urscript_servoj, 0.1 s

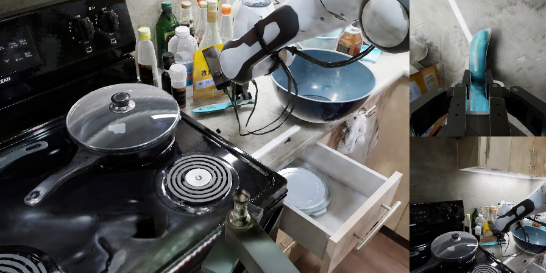R joints 2 56 -9 -80 7 151 105, 779 -91 27, 24 -10 -96, -90 35 -26, 23. Camera 82 571 667, 61 -48 -63, -62 -79 0
servoj([0.0331, 0.9819, -0.1647, -1.4029, 0.1145, 2.6362, 1.8294])
rq_move(189)

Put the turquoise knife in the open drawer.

servoj([0.0278, 0.9579, -0.1586, -1.4251, 0.1059, 2.6381, 1.8258])
rq_move(255)
